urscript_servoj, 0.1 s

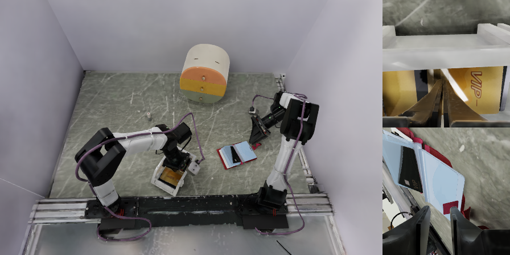R joints -17 134 94 -87 -39 -50, 289 -303 37, -27 74 -61, 20 -58 -79, 23. L joints -50 99 60 -47 26 68, 152 51 31, -30 -34 -89, -86 50 10, 0. Camera -175 35 938, 51 -5 -86, -3 -100 4
servoj([-0.2902, 2.3415, 1.6368, -1.5252, -0.6841, -0.8664]) # right
rq_move(190) # right
servoj([-0.8737, 1.7325, 1.0416, -0.8130, 0.4568, 1.1911]) # left
rq_move(255) # left

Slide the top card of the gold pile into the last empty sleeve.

rq_move(189) # right
servoj([-0.8739, 1.7490, 1.0318, -0.7948, 0.4515, 1.1888]) # left
